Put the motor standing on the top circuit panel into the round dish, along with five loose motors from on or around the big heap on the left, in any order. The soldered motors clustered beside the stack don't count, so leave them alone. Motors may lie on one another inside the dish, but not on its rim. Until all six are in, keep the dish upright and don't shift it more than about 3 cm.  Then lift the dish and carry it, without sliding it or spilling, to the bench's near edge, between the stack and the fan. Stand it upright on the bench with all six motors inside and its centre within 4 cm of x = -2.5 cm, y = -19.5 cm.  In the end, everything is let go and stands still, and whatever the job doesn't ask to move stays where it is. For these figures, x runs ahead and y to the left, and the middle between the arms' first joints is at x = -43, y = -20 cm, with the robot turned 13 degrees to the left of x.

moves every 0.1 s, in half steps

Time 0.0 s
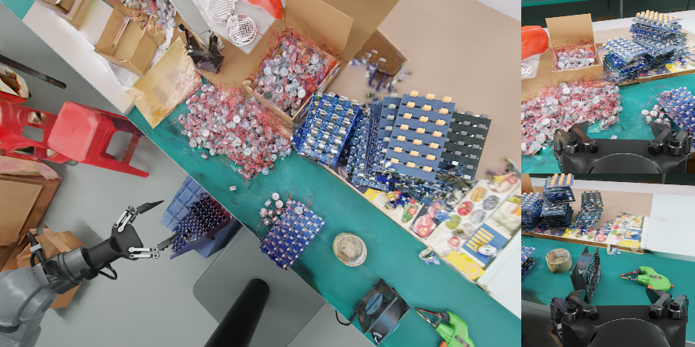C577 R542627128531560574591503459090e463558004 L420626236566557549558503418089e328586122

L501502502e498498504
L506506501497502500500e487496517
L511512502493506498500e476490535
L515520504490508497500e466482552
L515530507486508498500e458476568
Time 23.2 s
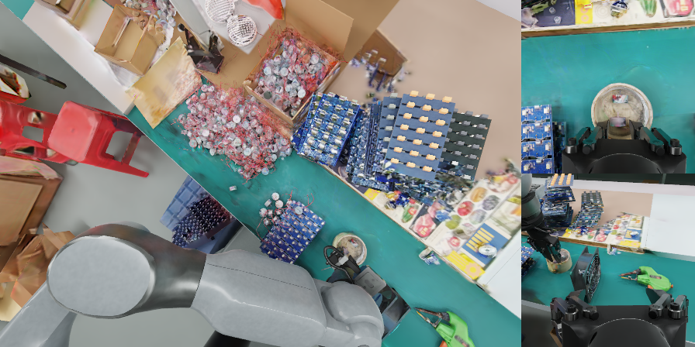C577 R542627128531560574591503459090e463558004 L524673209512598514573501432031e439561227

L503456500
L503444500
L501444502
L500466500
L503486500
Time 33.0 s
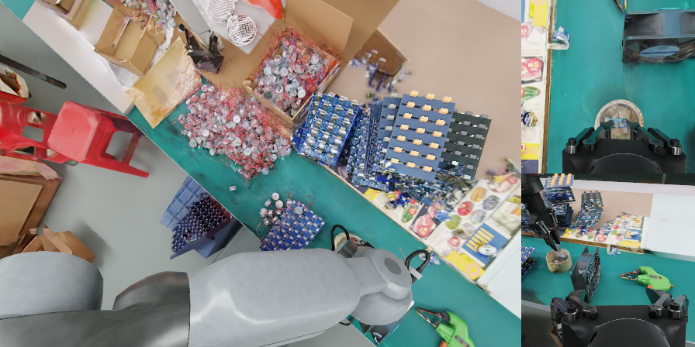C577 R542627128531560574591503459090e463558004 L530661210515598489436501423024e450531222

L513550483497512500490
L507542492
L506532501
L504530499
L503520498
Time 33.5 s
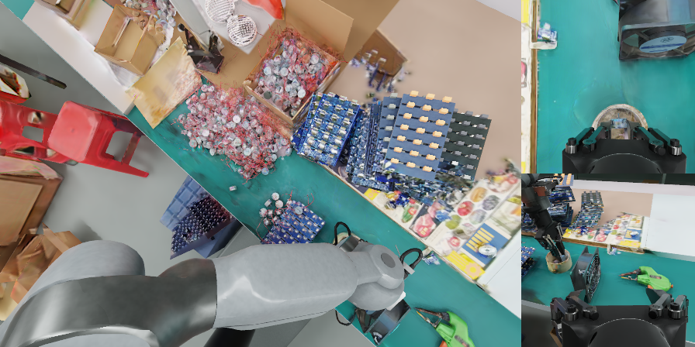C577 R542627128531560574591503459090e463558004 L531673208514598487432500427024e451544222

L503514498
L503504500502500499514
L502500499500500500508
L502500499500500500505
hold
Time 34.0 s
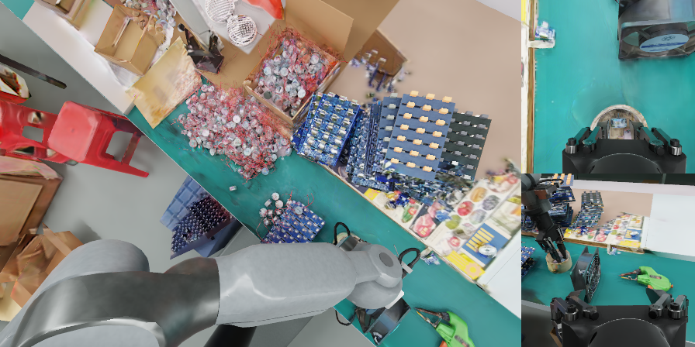C577 R542627128531560574591503459090e463558004 L532674208514598487432500427032e450546222

hold
hold
L502478499
L500456500
L503442500
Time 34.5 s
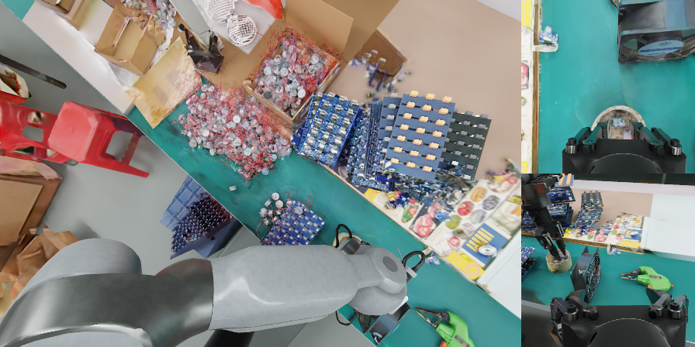C577 R542627128531560574591503459090e463558004 L532669208514598488432501427031e450543223

L501444502
L499468498
L499488498
L496500498
hold
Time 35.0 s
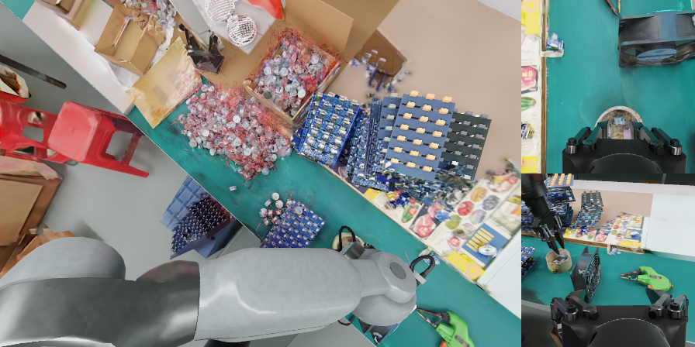C577 R542627128531560574591503459090e463558004 L532663208514598488432501427031e448538224

hold
L475484511500504500506
L454470522500508500506
L442470533500508500500
L440478529500508500500
L434490529501510502500
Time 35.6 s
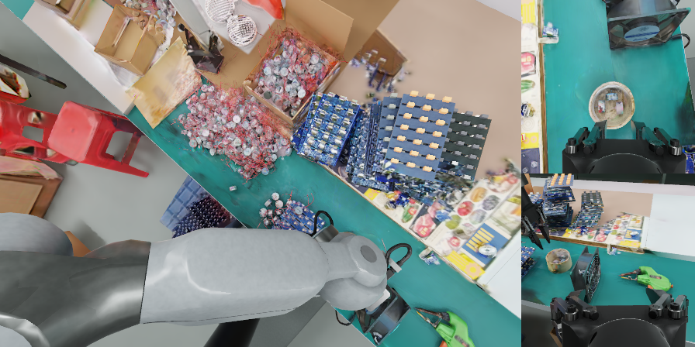C577 R542627128531560574591503459090e463558004 L522658214514598487429501430037e440531230

L434494529500510500500
L434500529498508501500
L434502531500508503500
L435502530501510502500
L434502531500510500500
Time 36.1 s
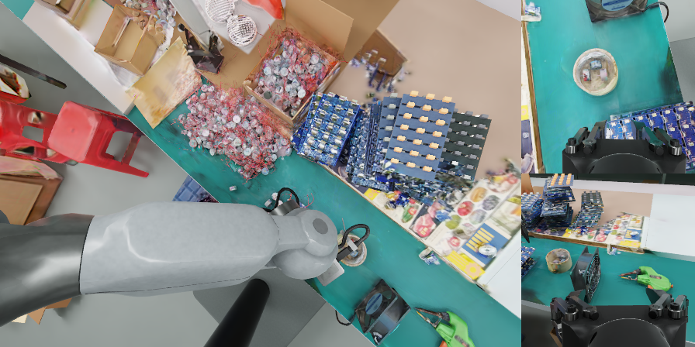C577 R542627128531560574591503459090e463558004 L504658222513598485422501437037e427526235

L434502531500508500500
L434502531501508502500
L435502530500508500500
L434502531500508500500
L432504532501508502500
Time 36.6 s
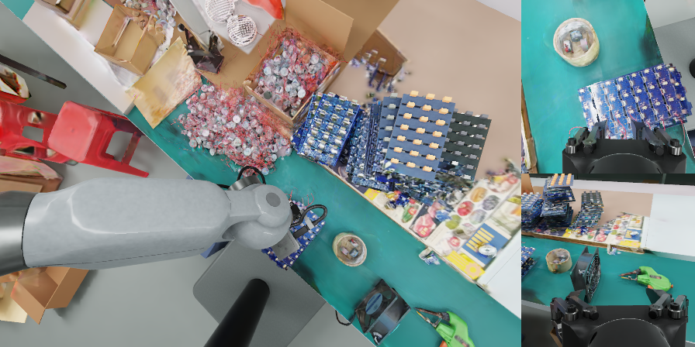C577 R542627128531560574591503459090e463558004 L488658230512598485418501443037e415522239

L435502530500508503500
L435502530498508501500
L435502533500508500500
L434502531500508500500
L435502530500508500500
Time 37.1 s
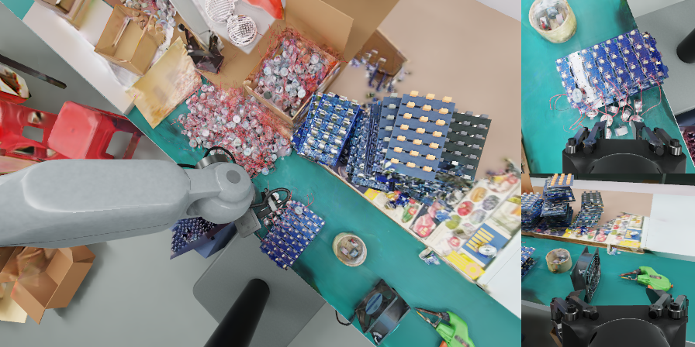C577 R542627128531560574591503459090e463558004 L472659238511598484414501450037e404519240

L435502533501508502500
L434502531501508502500
L435502533500508500500
L434502531500508500500
L435506533501508502500
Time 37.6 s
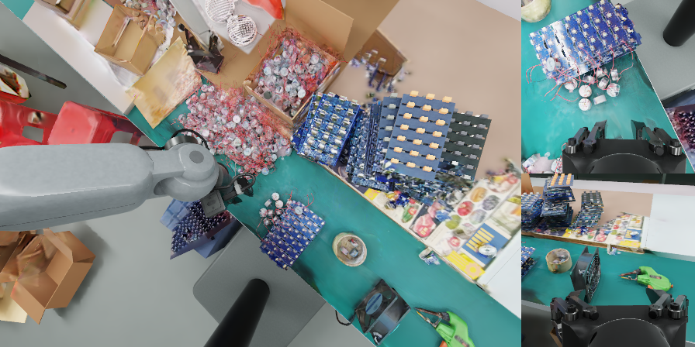C577 R542627128531560574591503459090e463558004 L456660246509598483410501457037e394517241

L436508532501508502500
L463506520
L470510520500502500500
L468514521500506500500
L459518522
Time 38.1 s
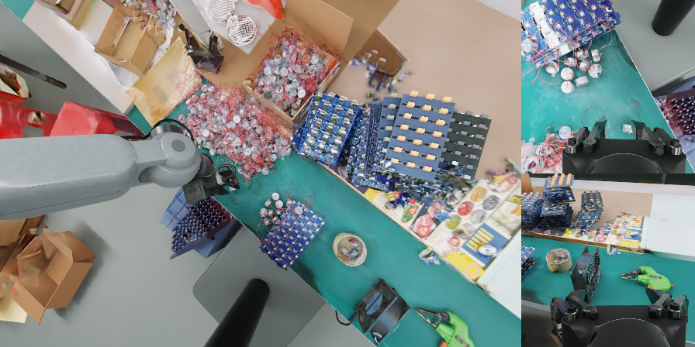C577 R542627128531560574591503459090e463558004 L446662251508598483408501461037e389518241

L477512512
L484514509
L487516509
L482518509
L486514508
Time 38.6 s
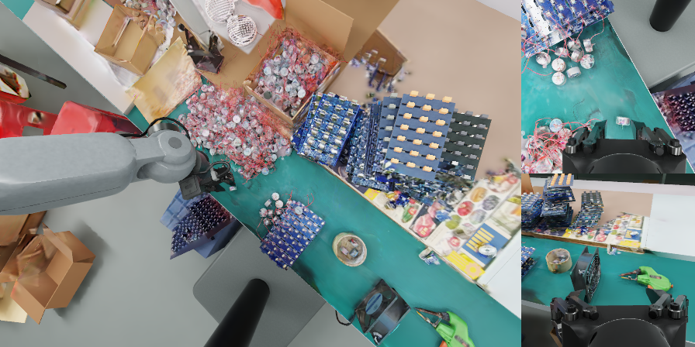C577 R542627128531560574591503459090e463558004 L442665253508598483408500461037e387520241

L488512507
L490512507
L489512505
L489510505
L489510505
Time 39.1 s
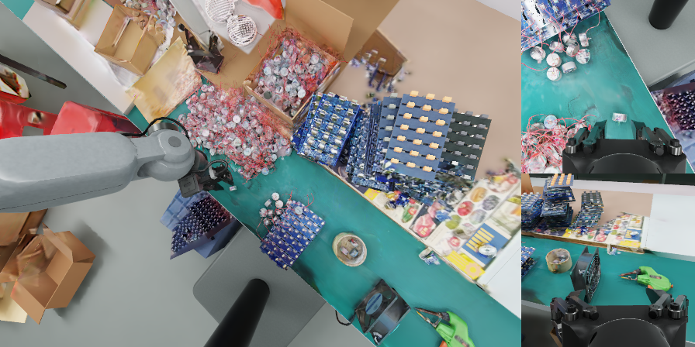C577 R542627128531560574591503459090e463558004 L440668254508598483408500461037e387521242

L494506505
L497504502
hold
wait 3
L502520496500506500500
L503540490500510500500
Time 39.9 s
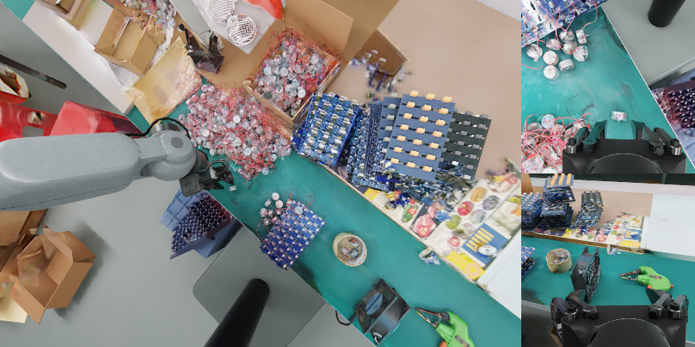C577 R542627128531560574591503459090e463558004 L440670255508598483407501463037e388522242

L503544488
L504536492
L505524496
L503518498
L503508500500500500475
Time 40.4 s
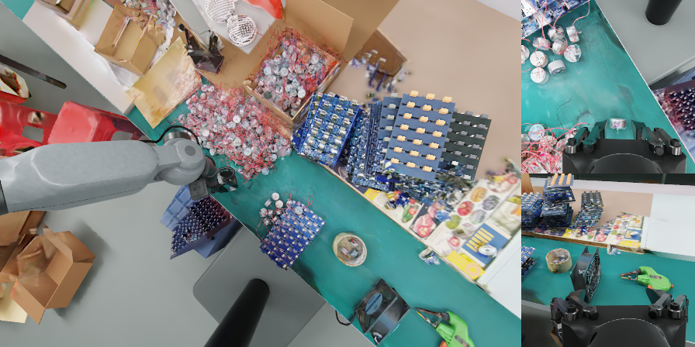C577 R542627128531560574591503459090e463558004 L440678252507598482406500465033e392528243

L503502500500500500475
L504498502500500500483
L503498500500500500490
L502500499500500500490
L502500499500500500490
L501484502
L499470506
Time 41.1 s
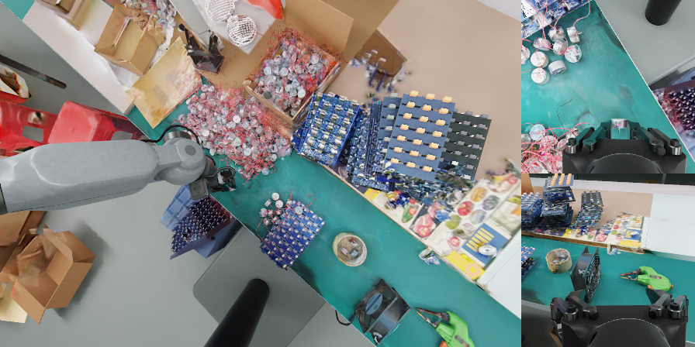C577 R542627128531560574591503459090e463558004 L440677253507598482406500465023e392527243

L500446507
L495432504
L498454501
L500484500
L495500496
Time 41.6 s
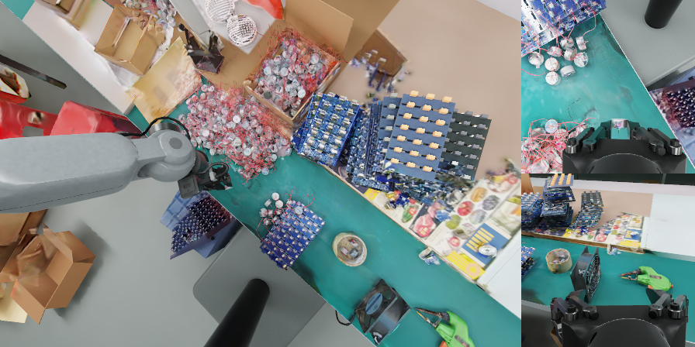C577 R542627128531560574591503459090e463558004 L440667254507598482406500465023e388520241

L494500499
L496500501
L497500500
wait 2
L523478491500496500490
L546456478500492500490
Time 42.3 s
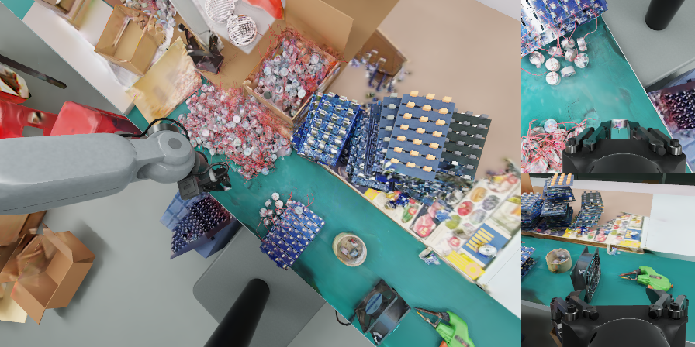C577 R542627128531560574591503459090e463558004 L442664252507598482407499462023e388519241

L566452471500494497490
L565464470500494497490
L562478469500492500490
L565482470500492500490
L568490468499494498490
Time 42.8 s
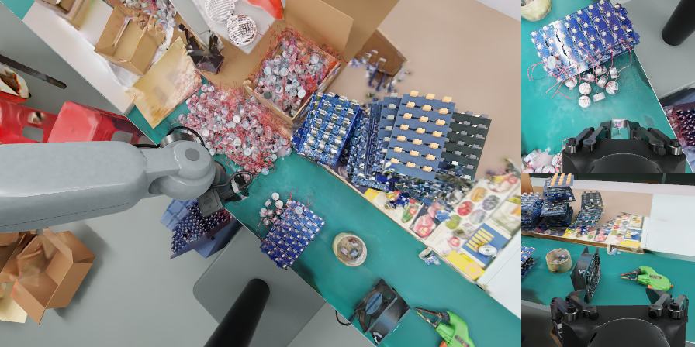C577 R542627128531560574591503459090e463558004 L458657246509598484411501455023e395515240

L564498465499492498490
L565502467500492500490
L568500470500492500490
L568500470500492500490
L566502471502492499490
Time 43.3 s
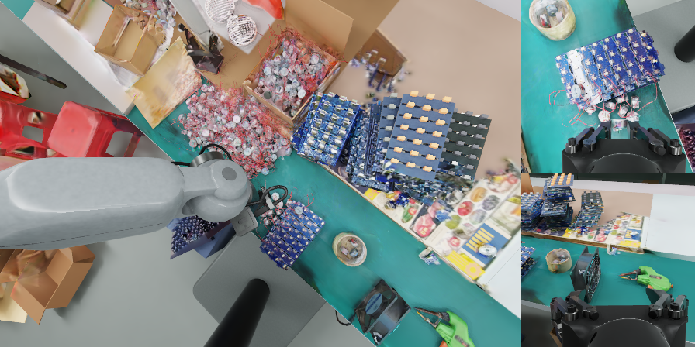C577 R542627128531560574591503459090e463558004 L474657238510598484415500448023e406517240

L569502469500492497490
L569502469499492498490
L569500472500492500490
L568500470502492499490
L568500470502492499490
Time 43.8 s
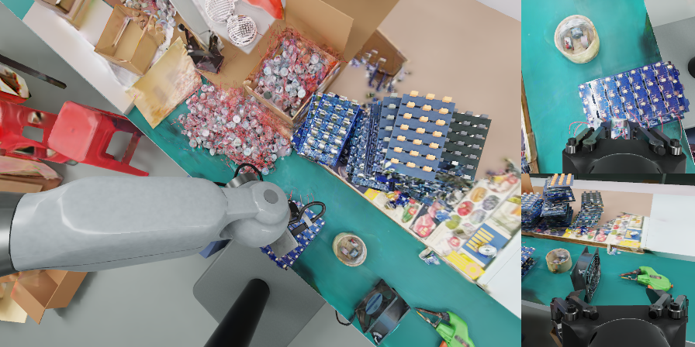C577 R542627128531560574591503459090e463558004 L490657230511598485419500441023e418520238

L566502469499492498490
L570500471499490498490
L569502472500490500490
L570500471502492499490
L568500470500492497490
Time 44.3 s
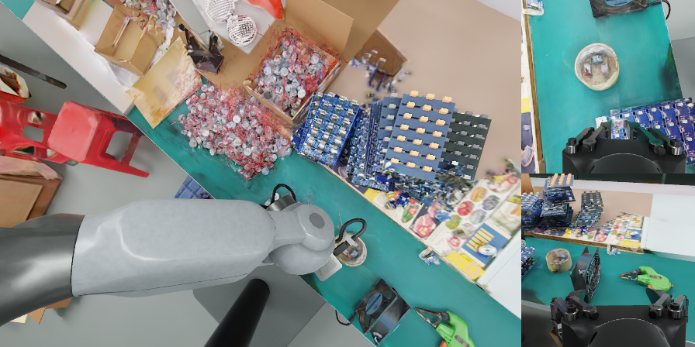C577 R542627128531560574591503459090e463558004 L506657223512598486425500434023e430524234

L568502470499490498490
L568504470500490500490
L568512470502492499490
L566518471500492497490
L551538478499492498490
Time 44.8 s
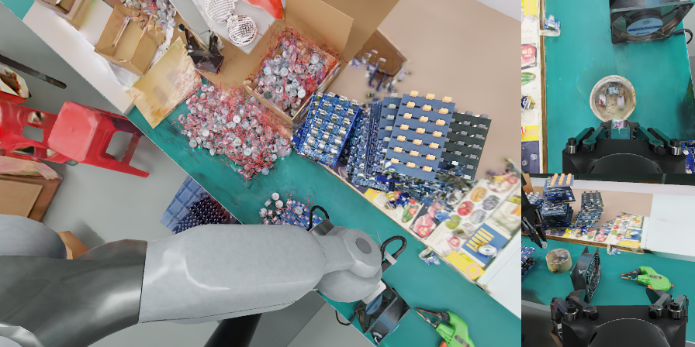C577 R542627128531560574591503459090e463558004 L520659216514598487430500429023e440530229

L539552486500494500490
L518554494
L506544498
L502536503
L503532500e500532500
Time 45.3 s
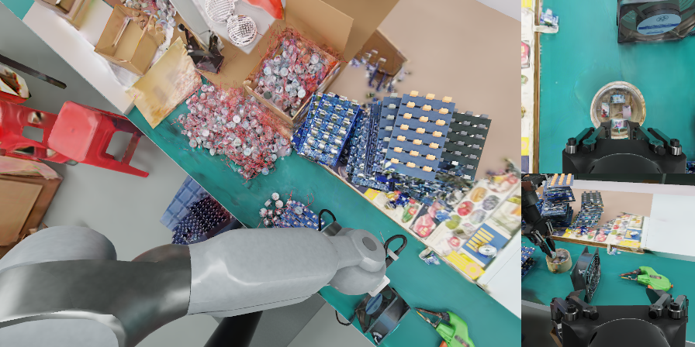C577 R542627128531560574591503459090e463558004 L525671214514598488432500427023e446540226

L502524499e497526502
L502516496
L503506498499498498514
L503502498499500498509
L503500498500500500506
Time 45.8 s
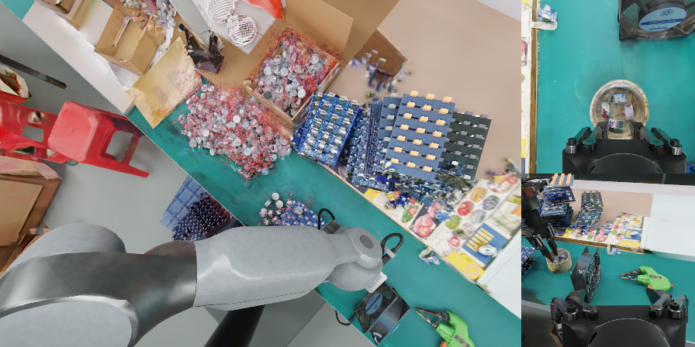C577 R542627128531560574591503459090e463558004 L525673214514598487432500427032e445543226

hold
hold
hold
L500482497
L500460497
L503446500
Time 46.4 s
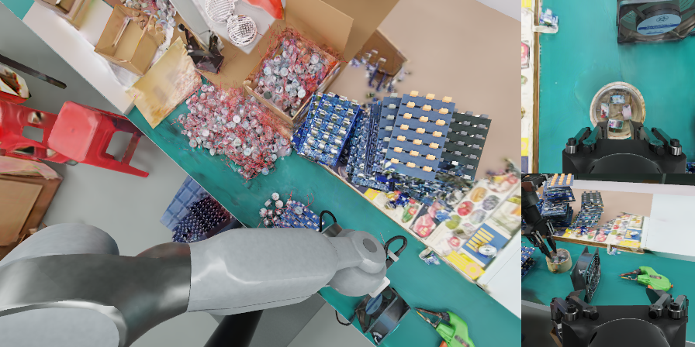C577 R542627128531560574591503459090e463558004 L525669214514598488432500427032e445540227

L501446502
L499468498
L502488499
hold
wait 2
L486488508500484500505
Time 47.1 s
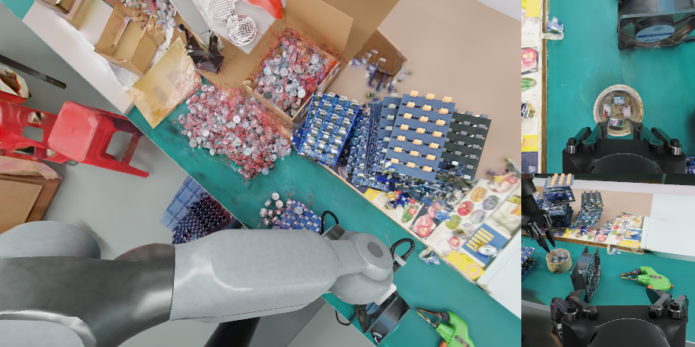C577 R542627128531560574591503459090e463558004 L525663214514598488434500425032e442535228

L471474518500468500505
L463470524499464498500
L465470520499464498500
L463478520500464500500e468458514
L464480522500464500500e479446505
